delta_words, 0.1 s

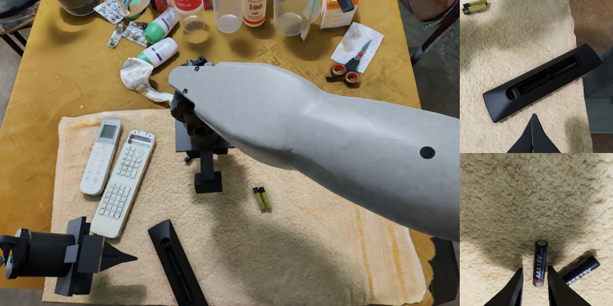R -63 566 224, -1 100 1, -100 -1 -7, 22. L -183 515 22, 73 69 -2, -2 0 -100, 0. Camera 584, -4 93 36, 100 5 0

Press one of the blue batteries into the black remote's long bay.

R left 1 away 3 tipaway 0 open 1 L right 0
